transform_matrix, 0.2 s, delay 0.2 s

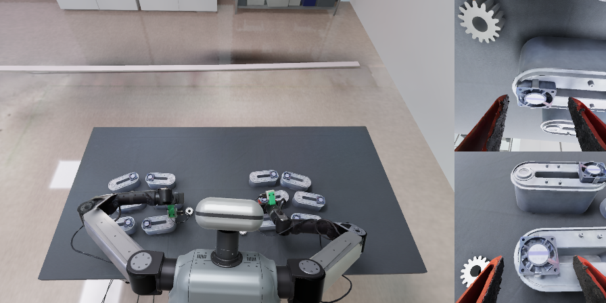R 414 -186 90, 76 21 -61, 25 -97 -2, 59. L 399 268 94, 39 1 -92, -11 99 -3, 58. Camera -129 7 1303, 57 1 -82, 5 -100 2
right matrix: 0.600 0.249 0.760 0.414 0.134 -0.968 0.211 -0.186 0.789 -0.025 -0.614 0.090; gripper: 0.059
left matrix: -0.916 -0.105 0.387 0.399 -0.110 0.994 0.010 0.268 -0.385 -0.033 -0.922 0.094; gripper: 0.058

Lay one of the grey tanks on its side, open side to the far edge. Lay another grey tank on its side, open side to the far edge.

right matrix: 0.597 0.253 0.761 0.414 0.140 -0.967 0.212 -0.186 0.790 -0.020 -0.613 0.083; gripper: 0.058
left matrix: -0.917 -0.099 0.385 0.398 -0.105 0.994 0.005 0.267 -0.384 -0.036 -0.923 0.087
